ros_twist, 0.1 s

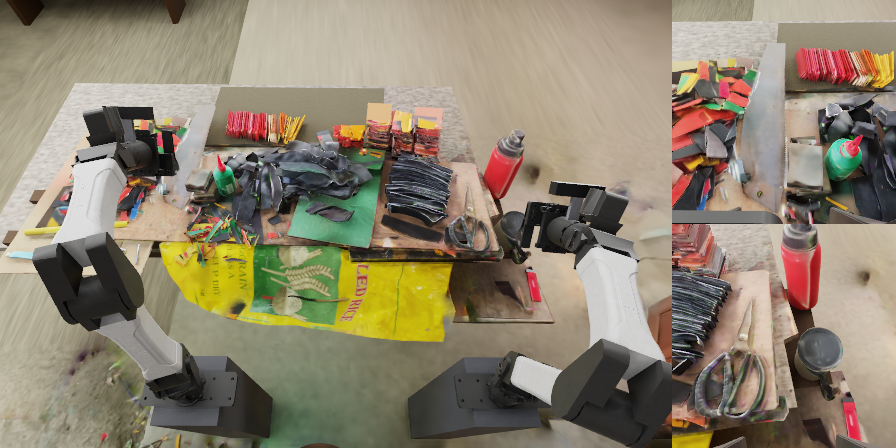R 302 -432 140, 71 -4 -70, -8 -100 -3, 74. L 468 451 182, 76 -2 -65, -2 -100 0, 74. Camera -119 29 879, 53 0 -85, 0 -100 1

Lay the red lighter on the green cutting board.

right_twist: {linear: {x: -0.032, y: -0.108, z: -0.087}, angular: {x: 0.00, y: -0.01, z: -0.03}}
right_gripper: {position: 0.074}
left_twist: {linear: {x: 0.000, y: 0.000, z: 0.000}, angular: {x: 0.00, y: 0.00, z: 0.00}}
left_gripper: {position: 0.074}
